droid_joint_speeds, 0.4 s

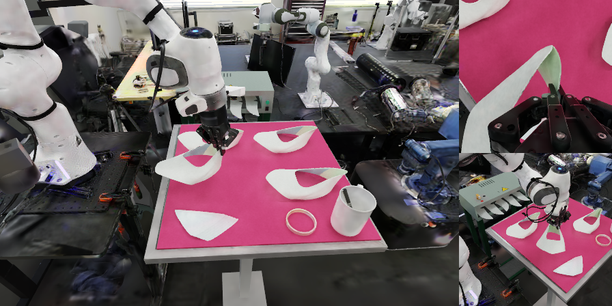R joints 2 8 -11 -138 9 152 97, 525 -77 155, 14 5 -99, 90 -43 11, 6. Camera 531 -680 632, 2 78 -63, 100 -4 0

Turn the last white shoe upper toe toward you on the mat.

[0.07, 0.08, -0.10, 0.03, 0.03, 0.20, 0.63, 1.00]
